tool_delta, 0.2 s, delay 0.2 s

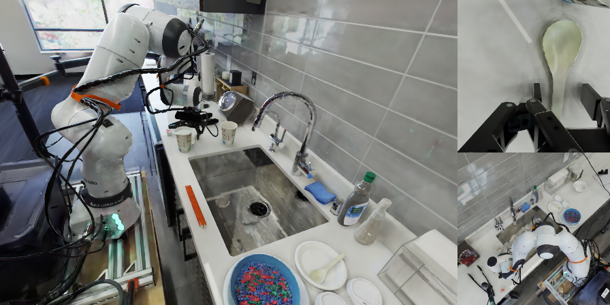R -160 643 1082, -1 100 0, -97 -1 23, 48. Camera 657, 3 56 83, 100 -5 0

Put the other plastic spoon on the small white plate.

R499499501500500500499
